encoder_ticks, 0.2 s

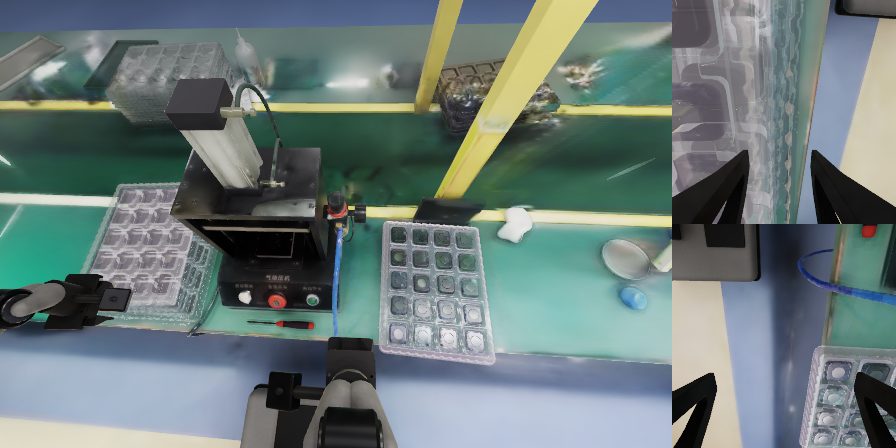R joints -54 72 -75 -142 -7 57 -57, 302 -175 171, 1 1 -100, 100 2 1, 89. L joints -45 70 -61 -99 -7 20 -59, 408 351 93, -1 -1 -100, -100 -5 1, 39. Camera 350 -176 671, 43 7 -90, 6 -100 -5
1437,2870,1195,436,1963,2701,1397,89,1541,2842,1357,927,1968,2275,1377,39

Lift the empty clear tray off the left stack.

1437,2870,1195,436,1963,2701,1397,89,1541,2842,1357,927,1968,2275,1377,40
